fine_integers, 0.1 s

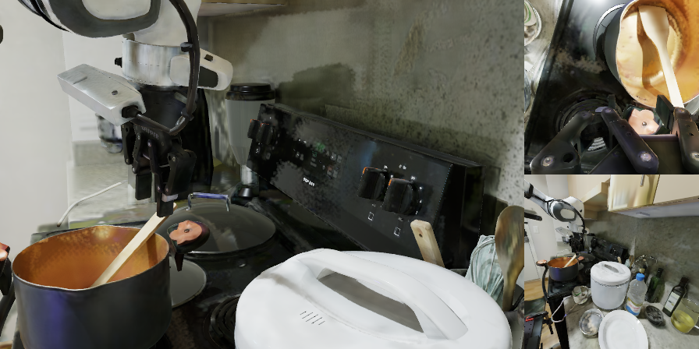R 439 270 285, -7 20 -98, -41 89 21, 50. Camera 369 -399 494, 31 92 -25, 95 -32 0
43899,26962,28528,6549,-30302,-3256,5022

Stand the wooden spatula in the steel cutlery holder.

45362,30901,28600,7397,-29801,-3473,4964
